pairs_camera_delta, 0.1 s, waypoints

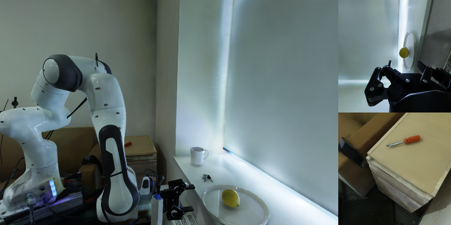R 96 329 646, 97 1 25, -5 99 13, 88. Camera 562, 0 -99 -13

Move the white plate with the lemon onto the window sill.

position x=-12 y=-12 z=-2 rotation rx=-0.5 ry=-1.0 rz=-0.3 grip=-1
